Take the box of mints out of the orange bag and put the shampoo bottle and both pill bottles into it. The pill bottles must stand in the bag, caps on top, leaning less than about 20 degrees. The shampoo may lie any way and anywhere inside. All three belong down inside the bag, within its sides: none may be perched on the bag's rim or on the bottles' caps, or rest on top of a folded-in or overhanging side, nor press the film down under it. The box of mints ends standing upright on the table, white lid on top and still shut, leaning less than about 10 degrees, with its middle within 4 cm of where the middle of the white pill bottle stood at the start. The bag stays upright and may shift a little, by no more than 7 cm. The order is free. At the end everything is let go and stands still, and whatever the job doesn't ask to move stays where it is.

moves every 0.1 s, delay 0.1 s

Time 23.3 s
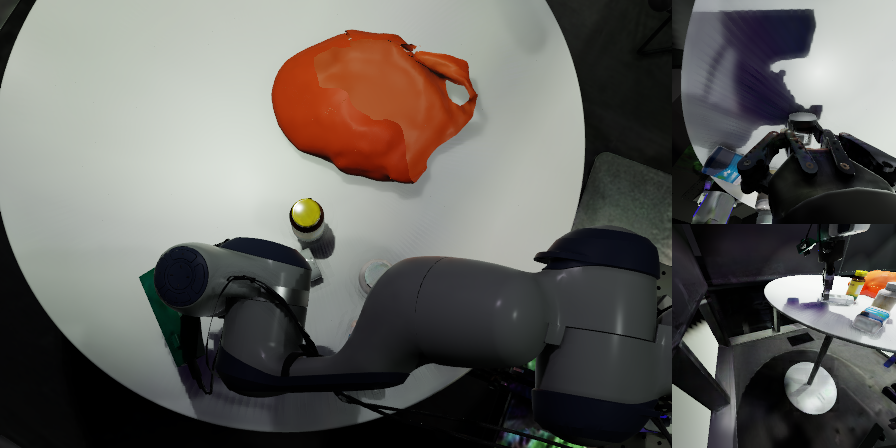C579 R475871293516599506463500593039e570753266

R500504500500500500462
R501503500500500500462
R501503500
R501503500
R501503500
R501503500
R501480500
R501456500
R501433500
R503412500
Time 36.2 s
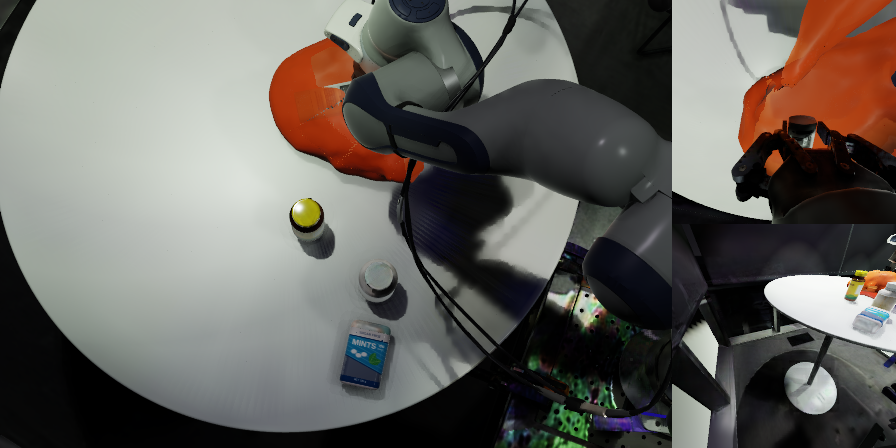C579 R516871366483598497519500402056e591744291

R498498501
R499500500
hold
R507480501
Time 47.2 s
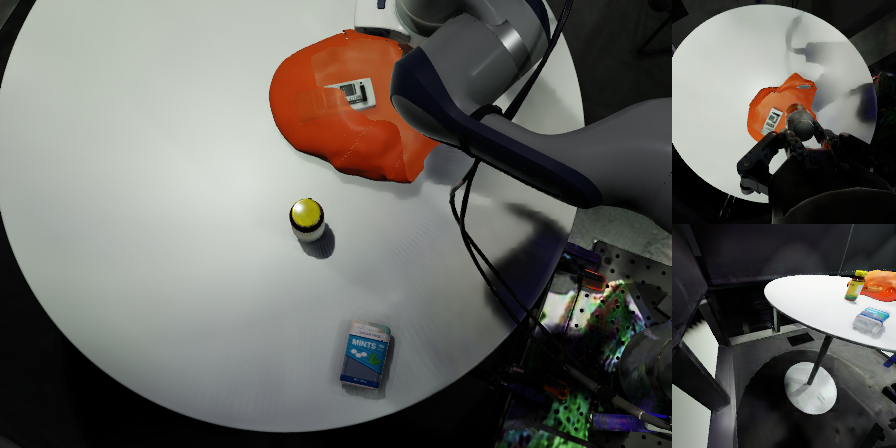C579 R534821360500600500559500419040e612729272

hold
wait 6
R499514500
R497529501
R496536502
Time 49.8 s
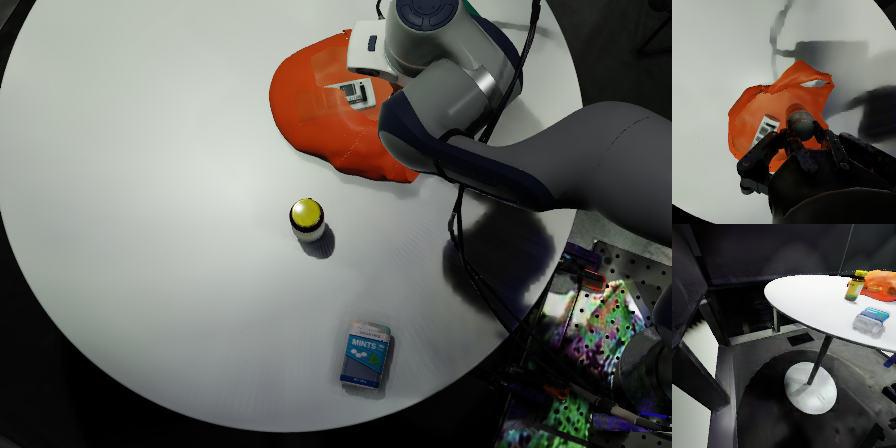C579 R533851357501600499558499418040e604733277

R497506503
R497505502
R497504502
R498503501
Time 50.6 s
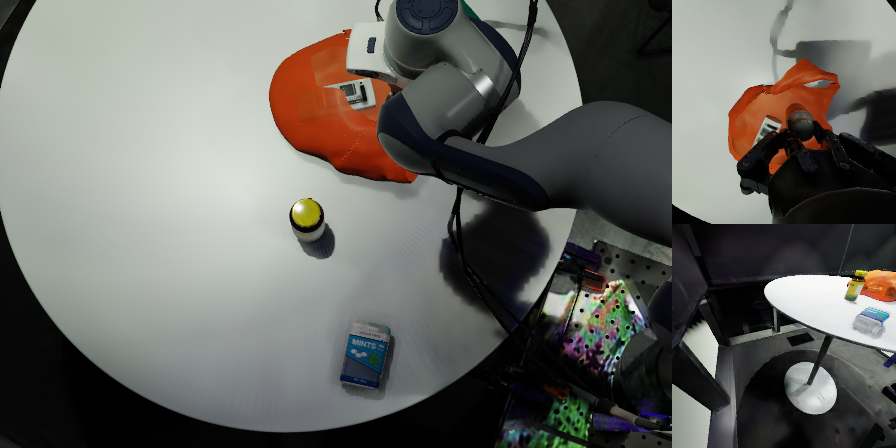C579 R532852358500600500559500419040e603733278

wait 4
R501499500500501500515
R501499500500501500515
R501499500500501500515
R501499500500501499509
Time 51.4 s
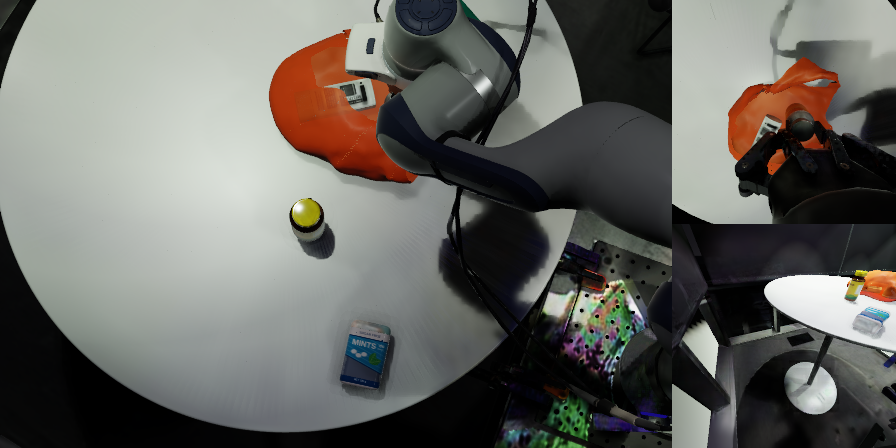C579 R532852358500600500559500419050e603733278

hold
hold
hold
hold
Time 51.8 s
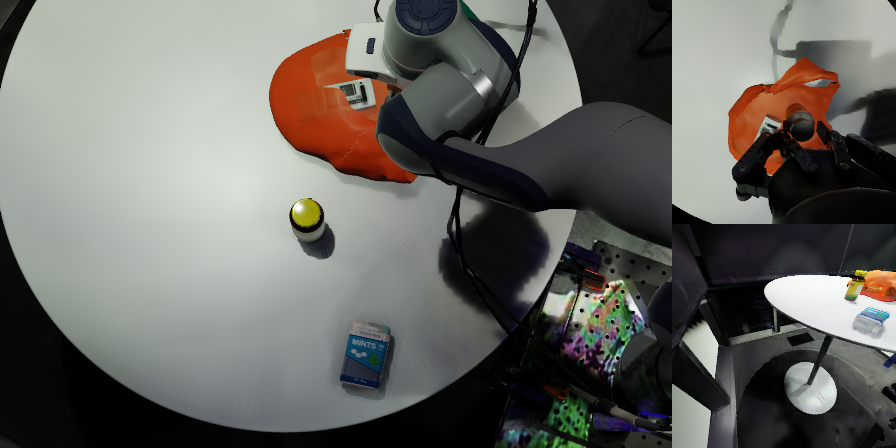C579 R532852358500600500558500419055e603733278

hold
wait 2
R497480496500507500500
R494460492500513500500
R486455483500517500505
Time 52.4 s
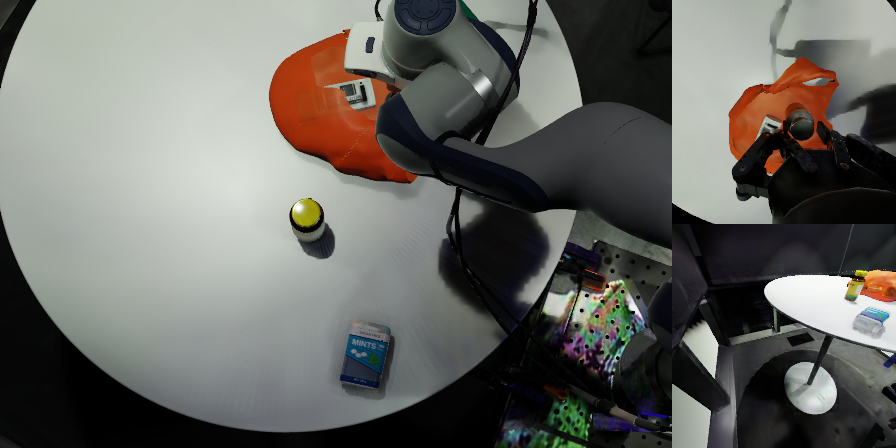C579 R531850357500600500553500415055e604733277

R481457474500518499505
R482468473501516499500
R479481470501515498500
R477490468501515498500
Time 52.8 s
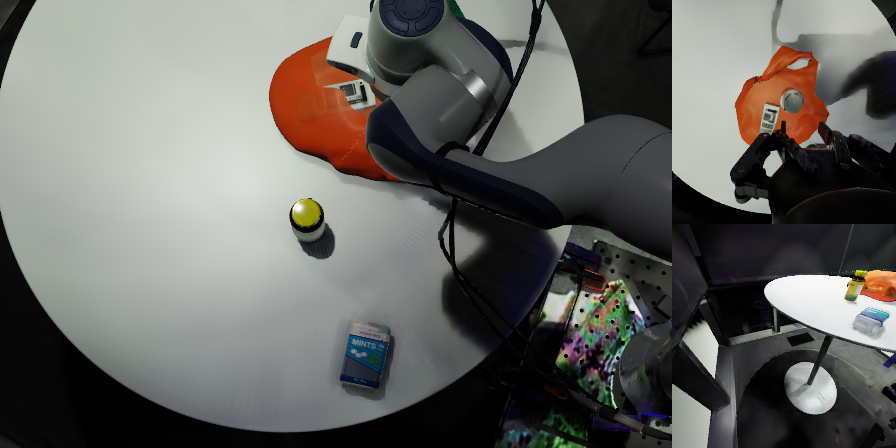C579 R525838351499600499539500408060e606731273

R476495468501515498500
R474498466501514498508
R473499466501514498508
R473499467502513498506
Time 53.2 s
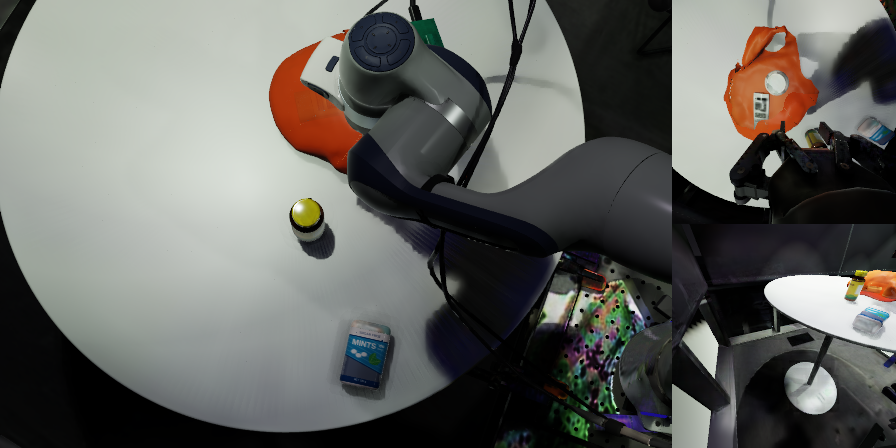C579 R515837338499600499522499402068e606731270

R472501467502513498500
R472502468502513498500
R473504471501512498500
R480505481501509498500
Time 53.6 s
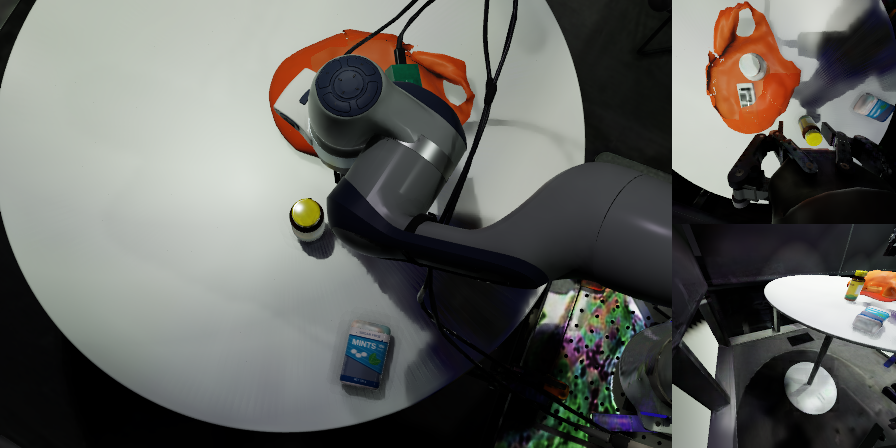C579 R506836327499600499508499400068e604731268

R482506486501507498508
R484506489501506498508
R484506489501506498506
R485506490501505498500
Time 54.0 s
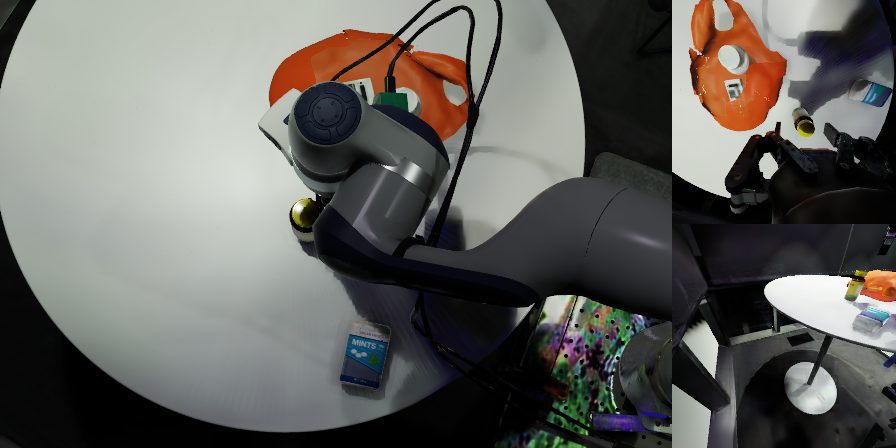C579 R502836322499600499501499400077e603731268

R486506491501504498500
R488506494501503498500
R490505495501503498500
R491505496501502498500
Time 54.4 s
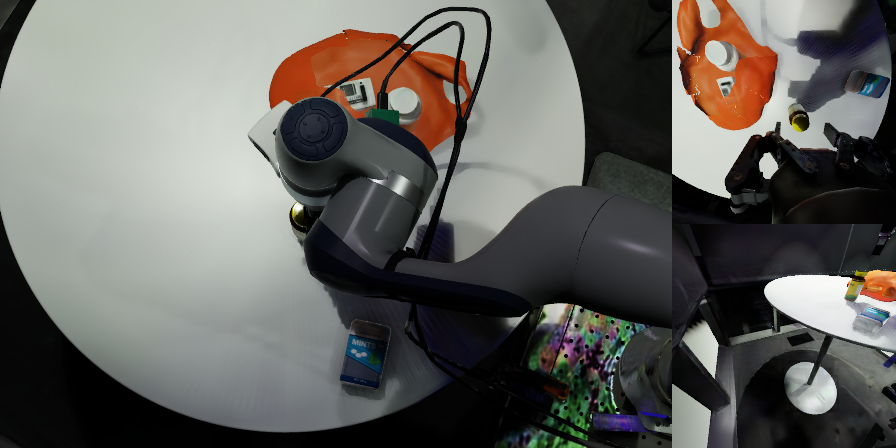C579 R499837318499600499496499400077e601732267

R491505496501502498500
R491505496
R492505498
R494505500
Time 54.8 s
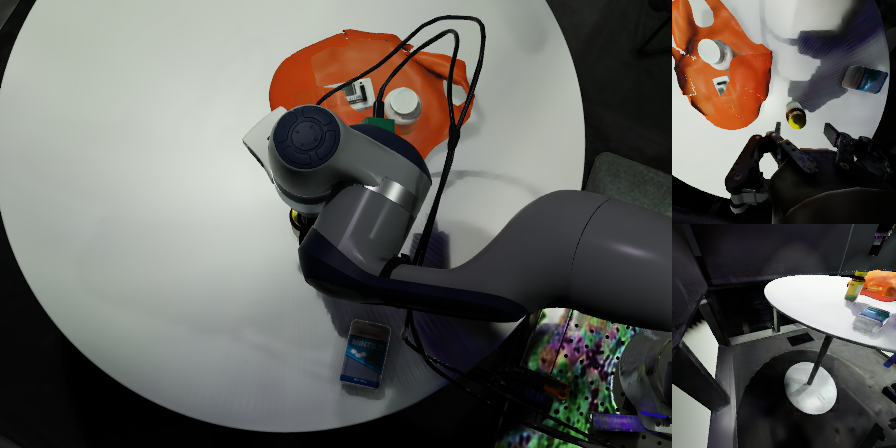C579 R497837316499600499494499400077e600732267

R496505502
R497504503
R497504503
R497504503
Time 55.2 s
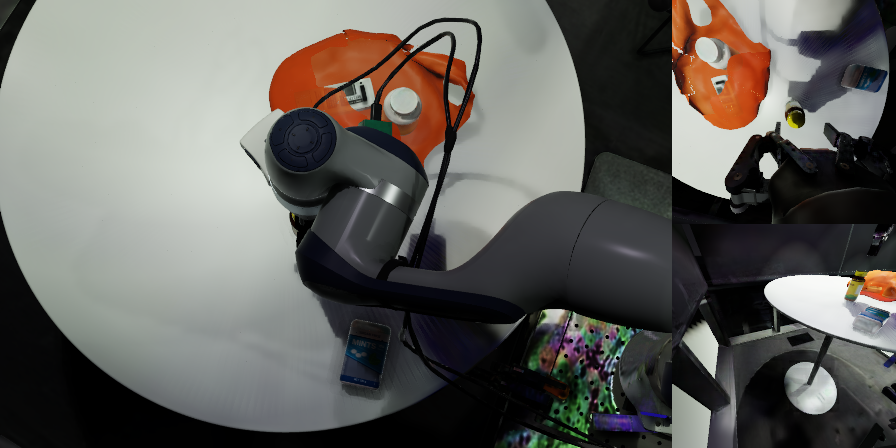C579 R497837316499600499494499400077e599732267

R498503503
R499502503
R500500502
hold
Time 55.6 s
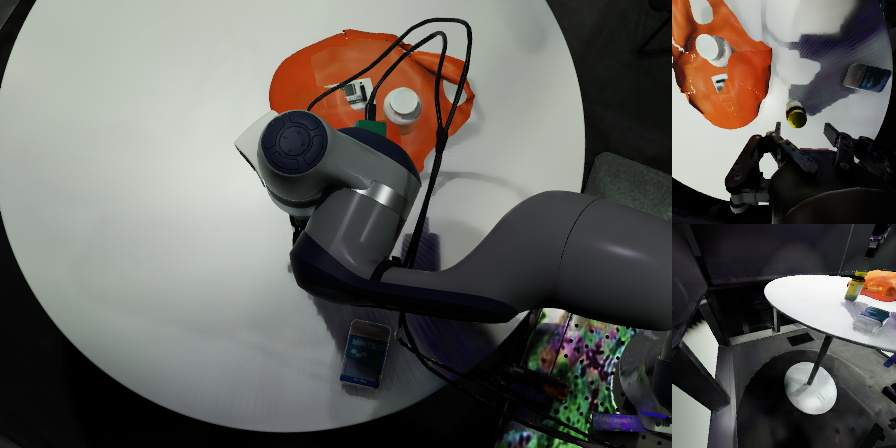C579 R496838317501600500494500400077e598733268

hold
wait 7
R501513501
R500527501
R499533502
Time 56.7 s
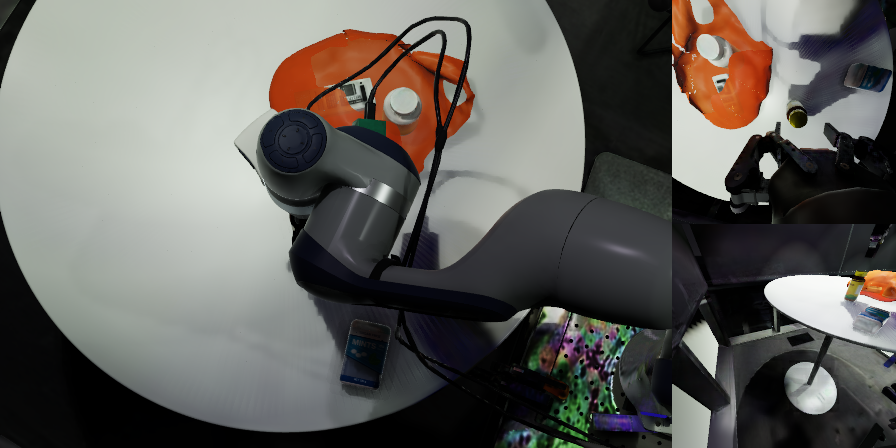C579 R496839317501600500494500400077e597733268

R497536503
R495529503
R495522502
R495514501
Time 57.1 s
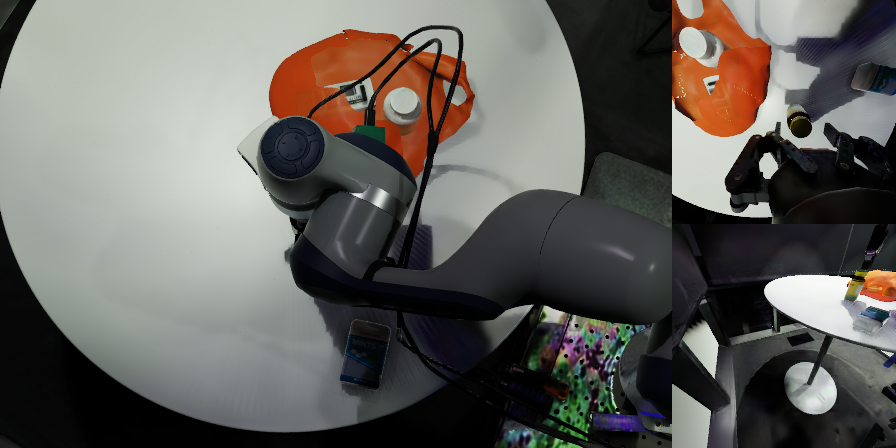C579 R497848317503600500494500400077e595735269

R496509501
R496506501
R497505501
R497505501500501503460
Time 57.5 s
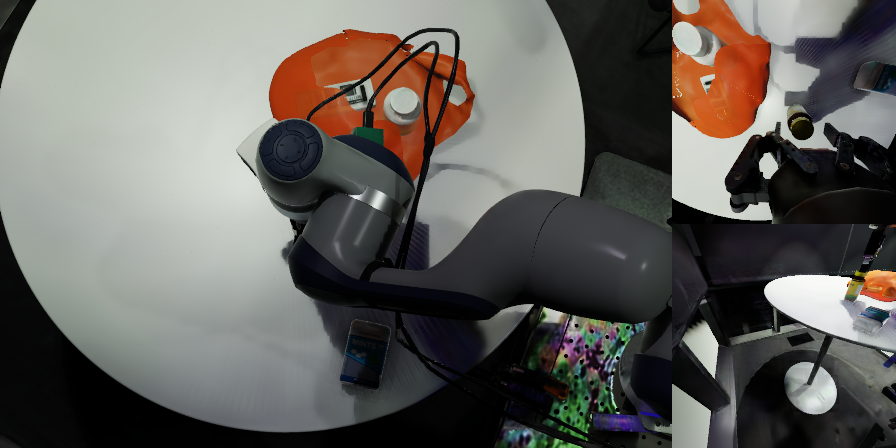C579 R496849317503600500494500400077e594735269

R497505501500501503460
R498504500500501502460
R499503499499500501460
R499501499499500501460
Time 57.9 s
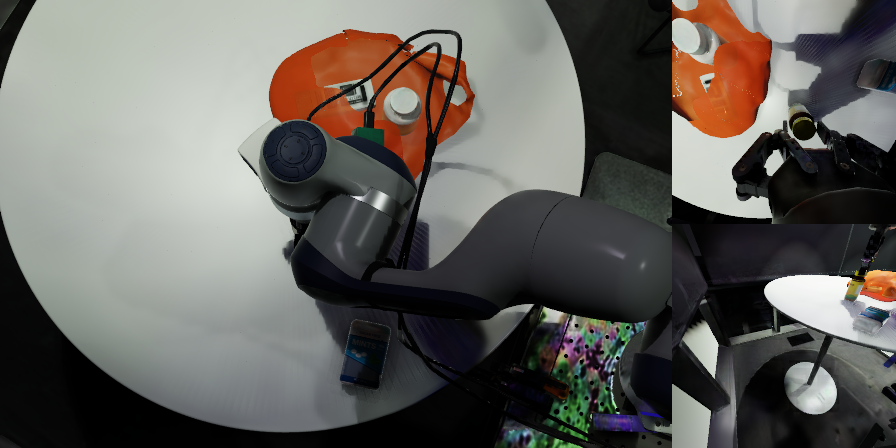C579 R496850318501600501494501400051e594735269

R498500499499500501460
R499500499499500501460
R499500499499500501460
R499500499499500500460
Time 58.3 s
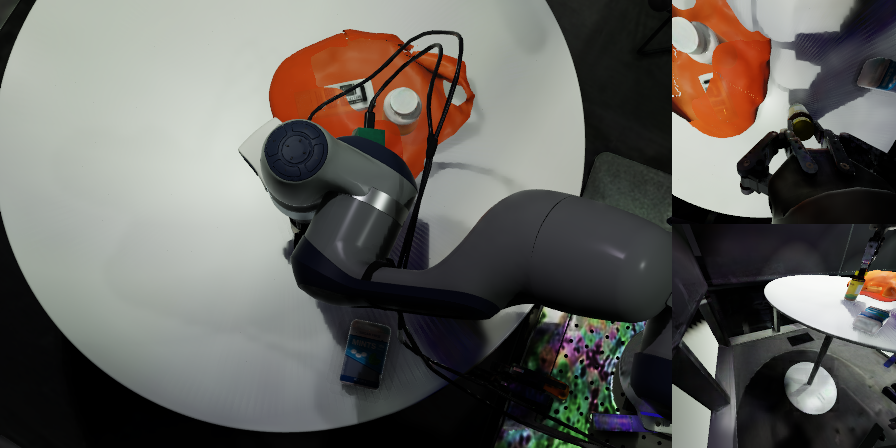C579 R496850318500600500493500400040e594735269

hold
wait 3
R500478500500504500490
R501455500500508500490
R503434504500513500490
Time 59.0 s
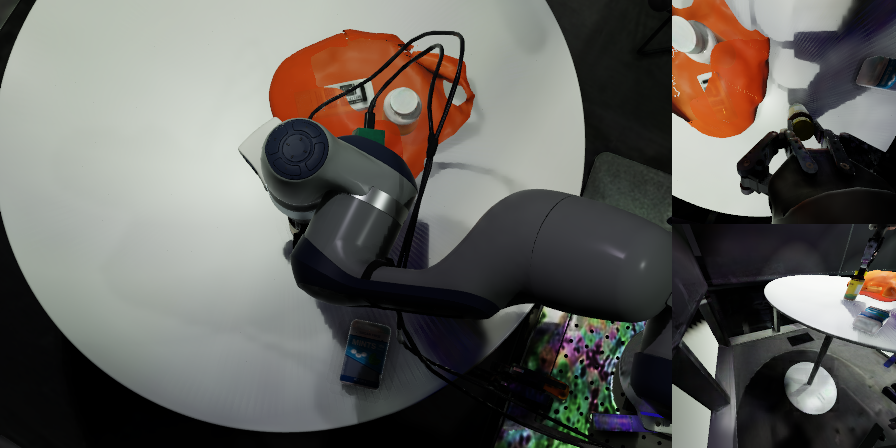C579 R495849318500600500492500400040e594735269

R507418507500517499490
R514416517501520499490
R520420526501522499490
R525440535501521499490
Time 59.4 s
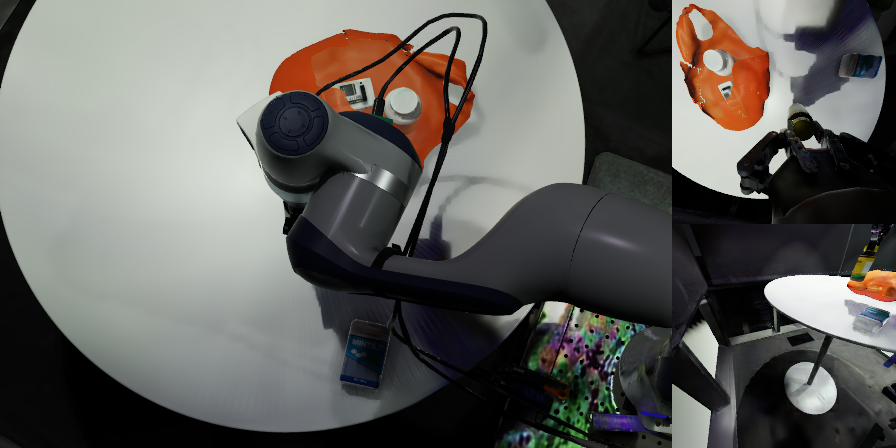C579 R495829320499600499479499402040e600732268

R528458540501519498490
R528472542501517497490
R527484542501515497490
R527489542501514497490
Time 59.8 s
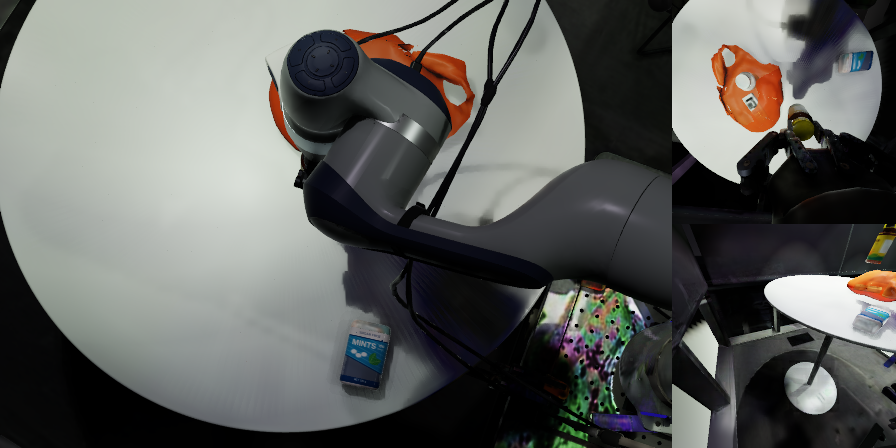C579 R503816332498600499462498408040e605731269

R527493543501514498490
R527495544501514498490
R526496545501514498490
R525498545501513498490
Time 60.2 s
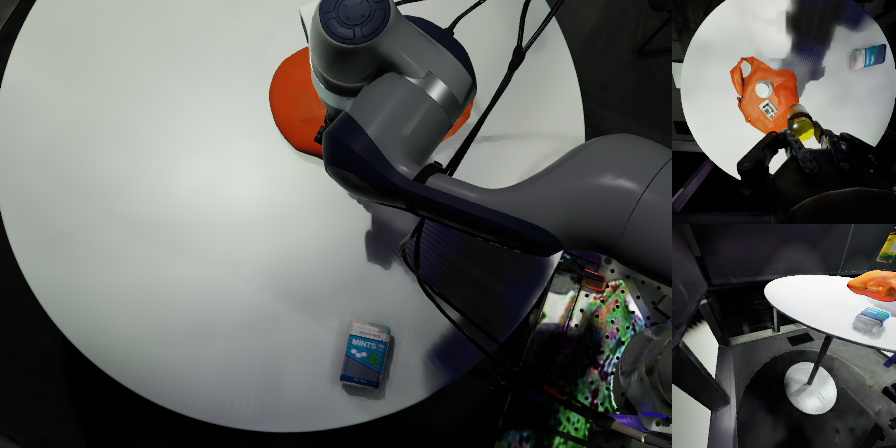C579 R512816345498600499452499412040e606731271

R516498532501510498490
R515498532500510498490
R515499534500511498490
R517499538500512498490
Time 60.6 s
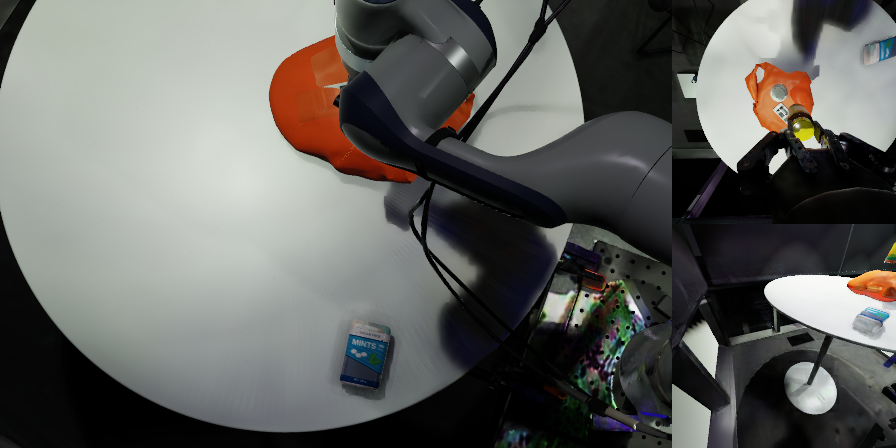C579 R517817353499600500446499416040e606731273

R515499533500510498490
R513499529500509498490
R511498524500508498490
R510497522500507498490
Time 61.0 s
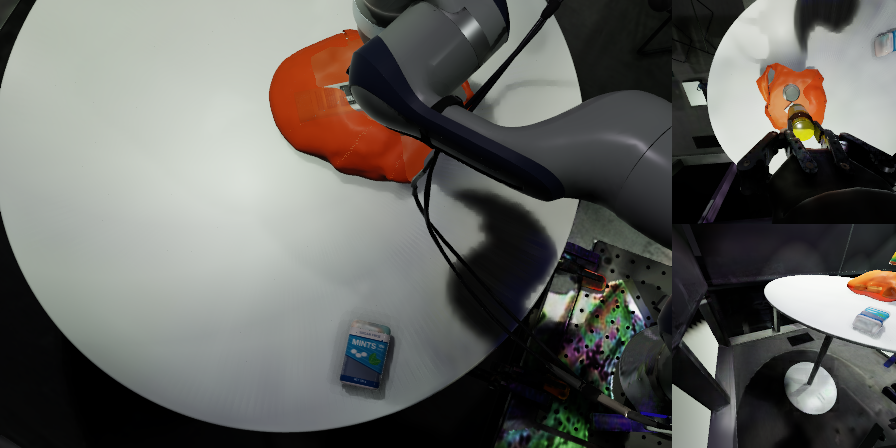C579 R523818363499600500439499421040e604732276

R509497520500507499490
R508496518500506499490
R507496515500506498490
R505496514501505498490
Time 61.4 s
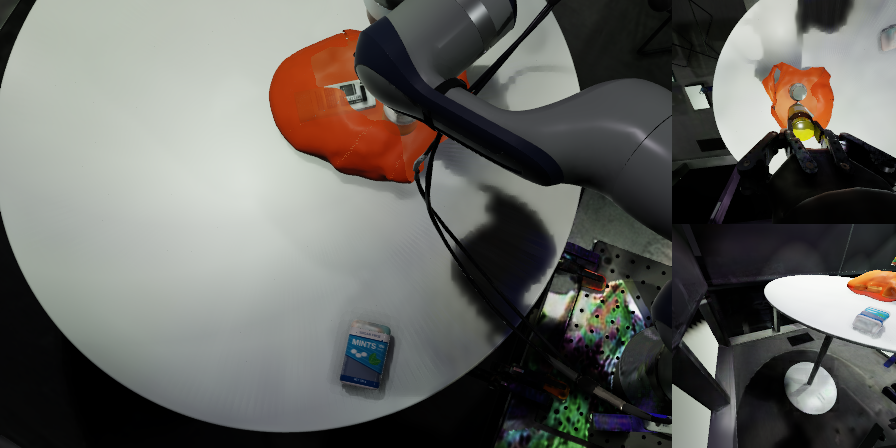C579 R525819367499600500436499423040e604733278

R505496513501505498490
R505496513500505498490
R506496513500505499490
R504496511500505499490
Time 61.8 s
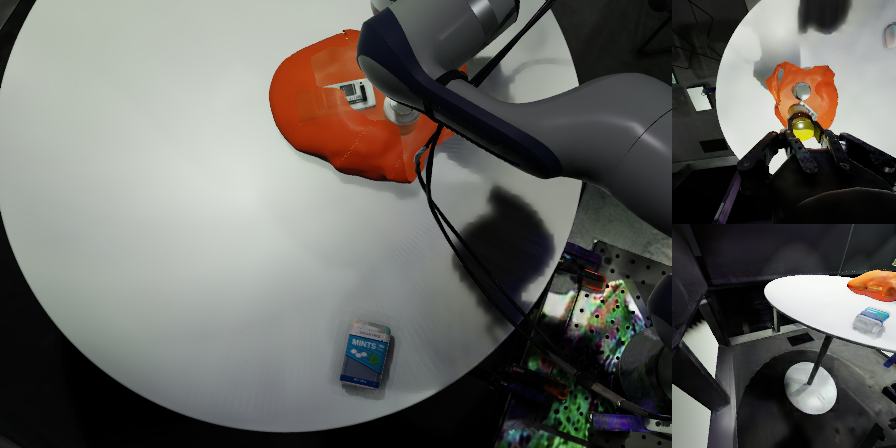C579 R526819370499600500435499424040e603733279

R503495508500504498490
R502495505501503498490
R501495504501503498490
R501495504500503498490
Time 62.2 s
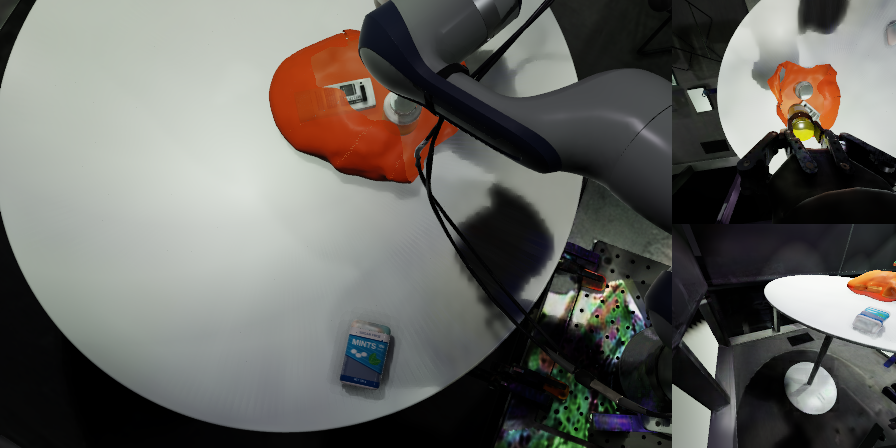C579 R527819371499600500434499425040e603734279

R501494504500503498490
R502495503500503498490
R501497502
hold
hold
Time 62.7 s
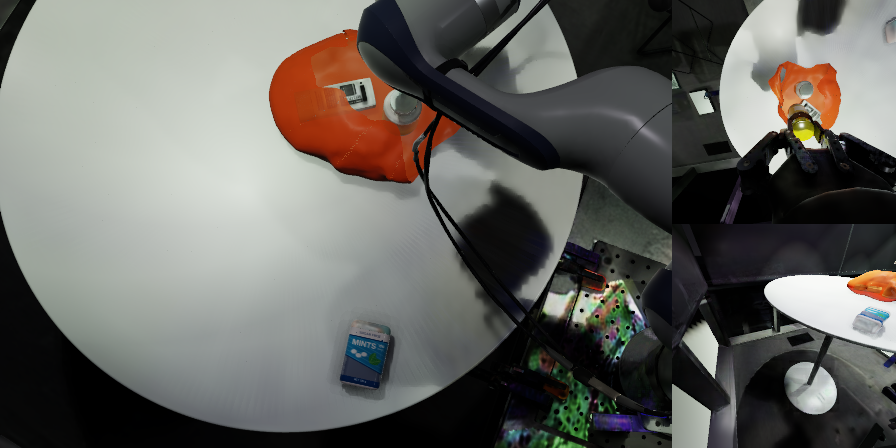C579 R527818372500600499432499427040e602734280

hold
hold
R502500501
R502499501
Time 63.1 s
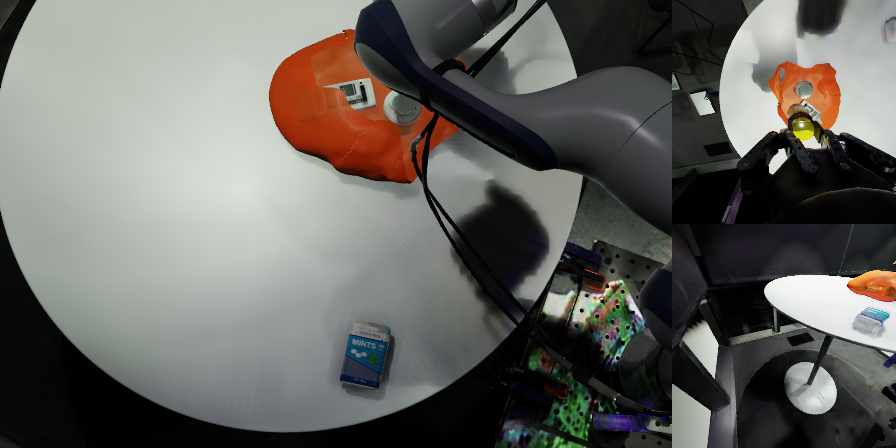C579 R527818372500600499432500427040e602734280

R502499501
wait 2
R503514498
R504529496
R504536495
R503545496
R503548498
R502544498
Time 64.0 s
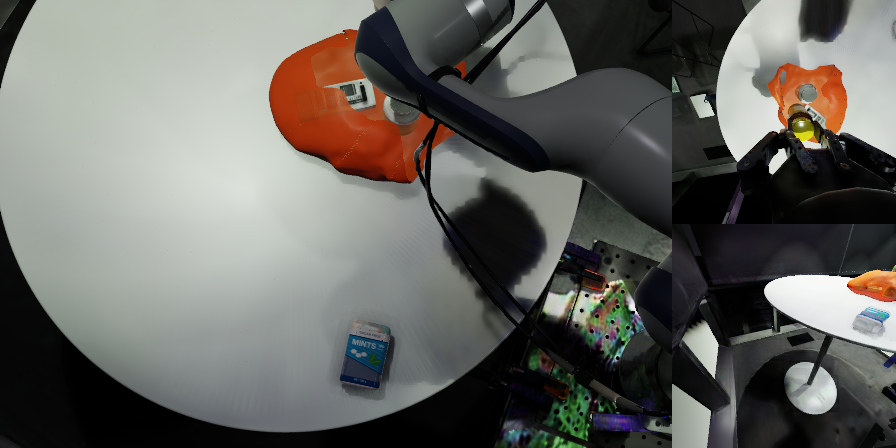C579 R529827371502600499431500427040e601735280

R501540498501499502490
R500534498501499503490
R498529497501498503490
R497525497501498504490
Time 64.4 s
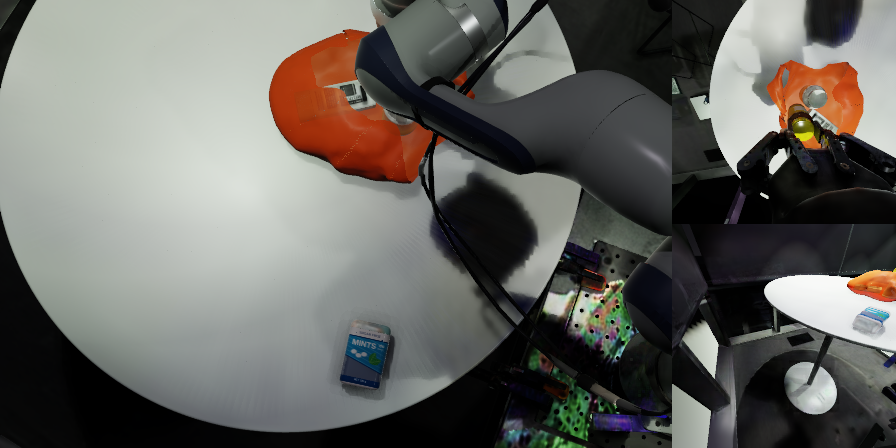C579 R530840372504600500431502428040e598736282

R497519496500498504490
R497516496500498504490
R496514496500498504490
R496513496500498504490
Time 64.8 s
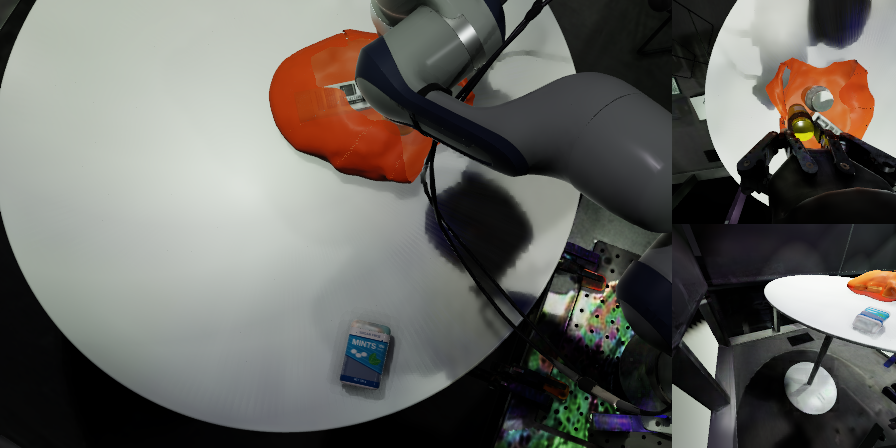C579 R530844372504600500431503428040e597737283

R496514496499498504490
R496514496499498504490
R496513497499498504490
R495510497499499504490
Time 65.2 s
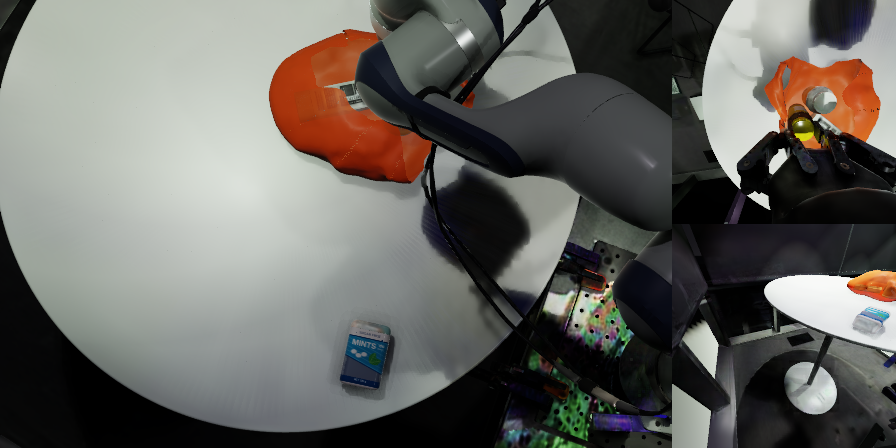C579 R530847371504600500431503427040e597737283

R495508497499499505490
R495505496499499505490
R495504496499499505490
R496504496499498505490
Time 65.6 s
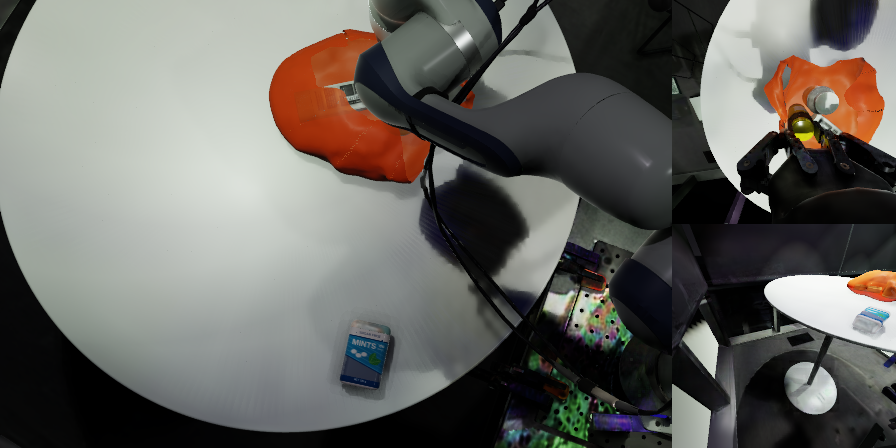C579 R530848372504600500431503428040e596738283

R496504496499498505490
R497503497500499504490
R500501497
R501500497
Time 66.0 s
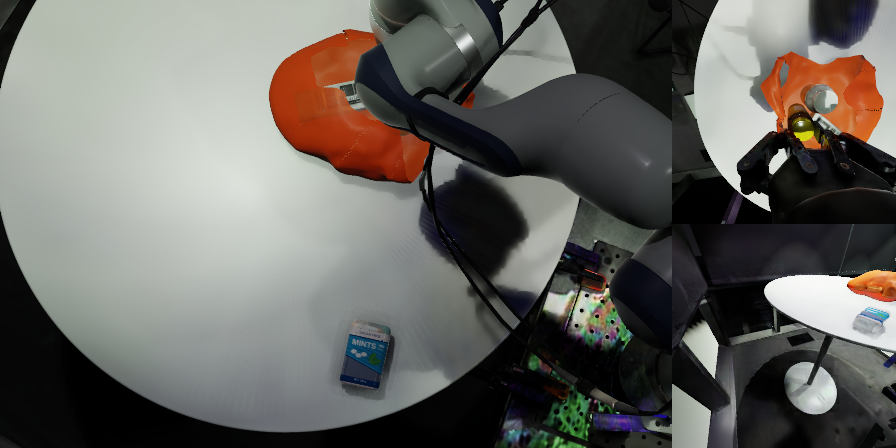C579 R529849371501600500432501427040e596738283

R502500497
R501500497
R501500497
R501500497
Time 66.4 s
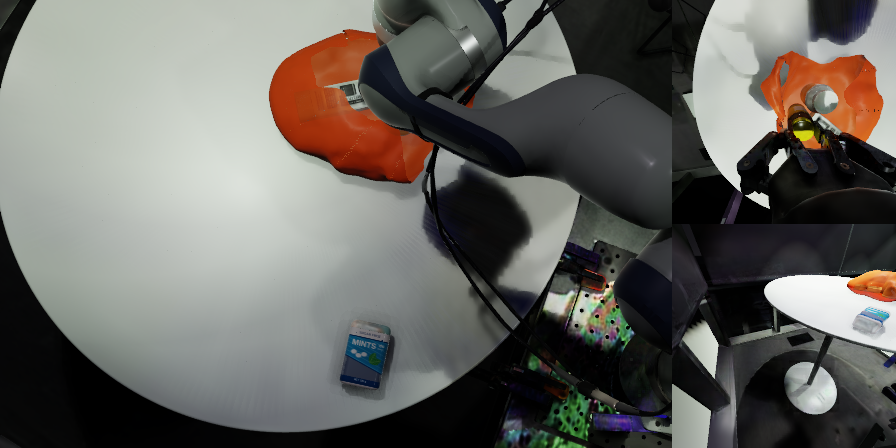C579 R529849371500600501432500427040e597737283

hold
hold
hold
hold
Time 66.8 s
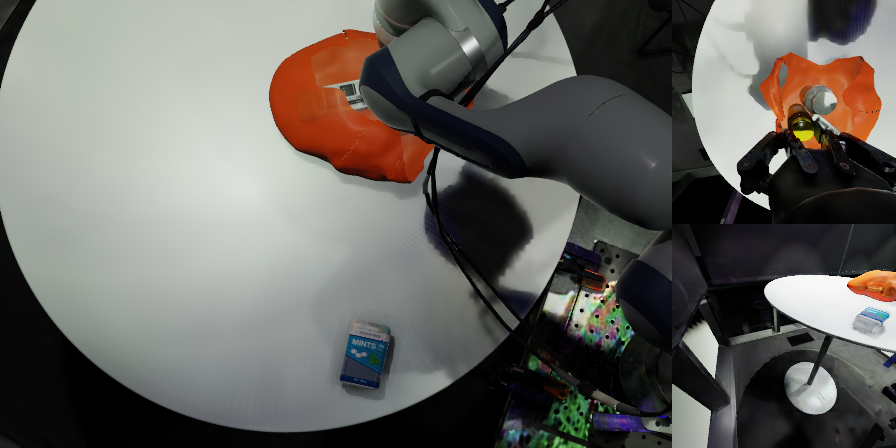C579 R529849371500600500432500427040e597737283

R500500500499500499515
R500500500499500499515
R500500500499500499515
R500500501500500499509
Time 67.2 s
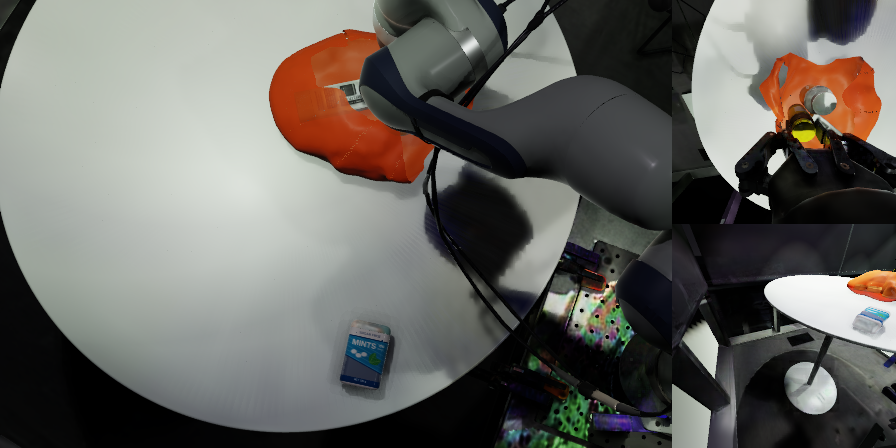C579 R529849370500600500432500427055e597737283

hold
R499499502
R499499502
R499499502
R499499502
R499499502
R499499502
R499477500495506498500
R500455498490513496500
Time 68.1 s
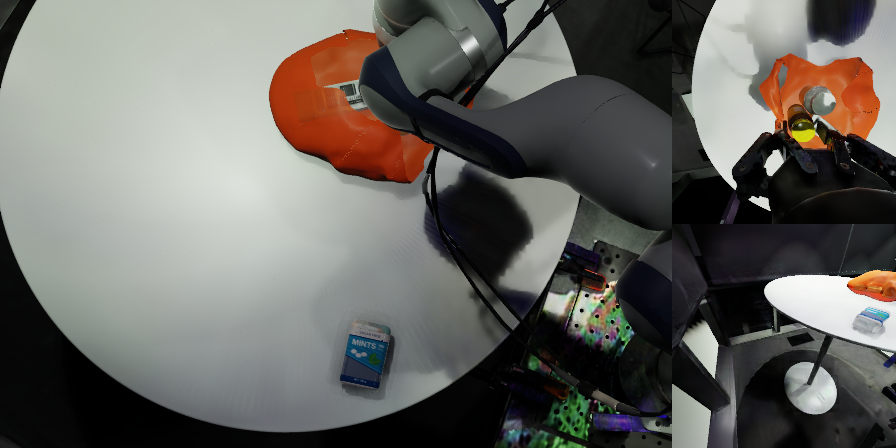C579 R529849370500600499432500427055e597737283

R498450487487519495500
R496454477485522496500
R495477465486521496507
R495495458487519496507
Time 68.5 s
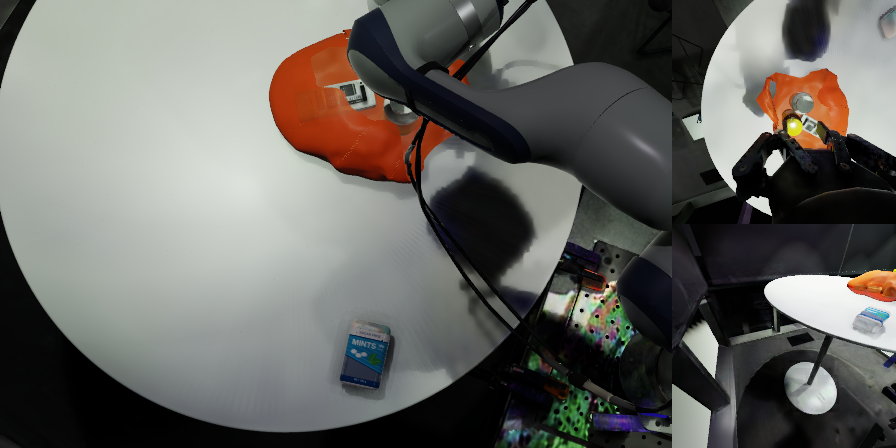C579 R529834364504599484420493440058e598737283

R495508454489517496505
R495509462492513497500
R496511460492513497500
R498511457492514498500
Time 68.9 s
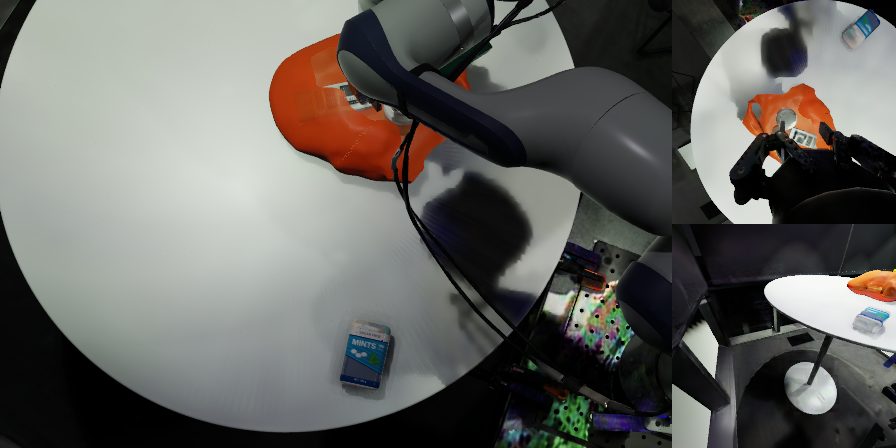C579 R526836353505596473413491452063e597737282

R498512451491515498500
R500509458493513498500
R501508456492513498509
R501508453491514498509
